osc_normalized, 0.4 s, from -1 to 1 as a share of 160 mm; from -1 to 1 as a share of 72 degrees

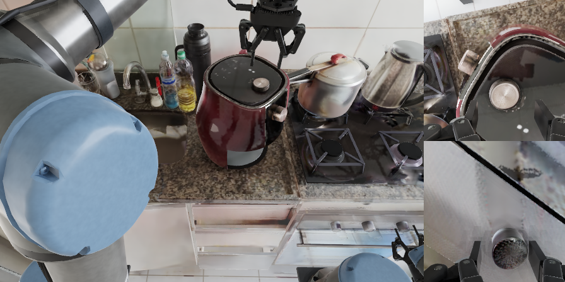R 249 -680 -164, 100 -2 0, 1 81 -58, 50. L 439 -124 391, 0 0 -100, 18 98 0, 59. Camera -110 -5 751, 64 1 -77, 1 -100 -1

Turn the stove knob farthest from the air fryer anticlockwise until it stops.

[0.001, 0.021, -0.016, 0.148, -0.004, 0.000, -0.15, 0.032, 0.011, -0.092, -0.001, 0.000, -0.229, -0.33]
